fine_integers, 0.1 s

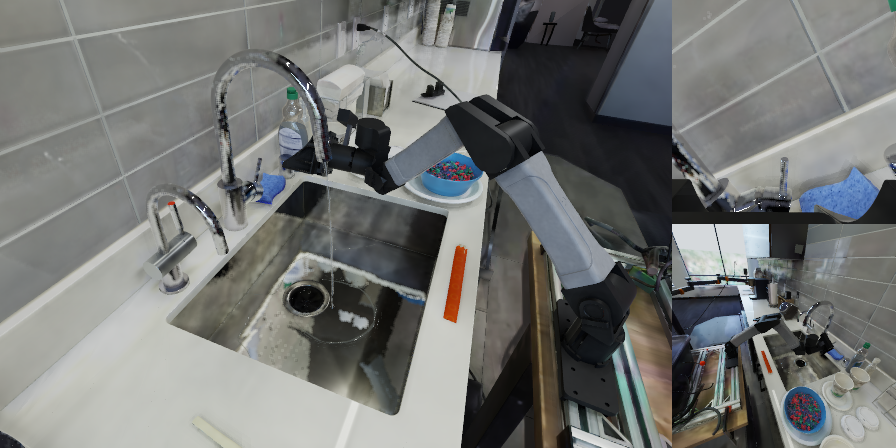R 630 -172 109, 100 9 2, 9 -87 -49, 48. Camera 251 478 515, 29 -74 -61, -91 -40 5
63007,-17199,10921,-19015,4023,-18930,4787

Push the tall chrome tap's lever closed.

64362,-16944,9013,-18783,4760,-18738,4799
